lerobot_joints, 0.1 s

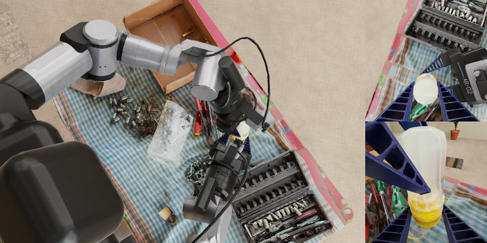R joints -22 -24 41 -80 1 9 -60, 481 -27 56, 76 53 -37, 56 -83 -1, 52. L joints -65 31 -53 -68 76 57 120, 482 -30 137, 18 -54 -82, -95 -31 0, 42. Camera 221 -117 1274, 11 17 -98, 85 -53 0
{"right_j1.pos": -21.9, "right_j2.pos": -24.4, "right_j3.pos": 41.0, "right_j4.pos": -79.7, "right_j5.pos": 1.0, "right_j6.pos": 9.3, "right_j7.pos": -60.3, "right_grip.pos": 51, "left_j1.pos": -65.5, "left_j2.pos": 31.1, "left_j3.pos": -52.6, "left_j4.pos": -68.5, "left_j5.pos": 76.4, "left_j6.pos": 57.3, "left_j7.pos": 120.0, "left_grip.pos": 41}

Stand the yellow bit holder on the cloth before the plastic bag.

{"right_j1.pos": -22.0, "right_j2.pos": -24.5, "right_j3.pos": 41.1, "right_j4.pos": -79.8, "right_j5.pos": 1.0, "right_j6.pos": 9.3, "right_j7.pos": -60.3, "right_grip.pos": 11, "left_j1.pos": -65.6, "left_j2.pos": 31.2, "left_j3.pos": -52.5, "left_j4.pos": -68.9, "left_j5.pos": 76.4, "left_j6.pos": 57.4, "left_j7.pos": 119.8, "left_grip.pos": 0}
